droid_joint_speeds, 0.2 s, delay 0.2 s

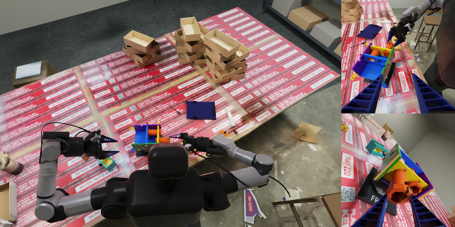R joints -29 -81 44 -124 3 -28 -71, 323 -40 127, 18 98 -8, 70 -8 71, 44. L joints 16 81 68 -115 151 89 128, 222 227 320, 19 -86 -48, -97 -23 3, 58. Camera -200 -37 1220, 55 -1 -83, -6 -100 -3

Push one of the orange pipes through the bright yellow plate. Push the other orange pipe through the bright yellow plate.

[-0.05, 0.03, 0.04, -0.02, 0.03, 0.06, 0.03, 1.00, 0.00, 0.00, 0.00, 0.00, 0.00, 0.00, 0.00, 0.44]
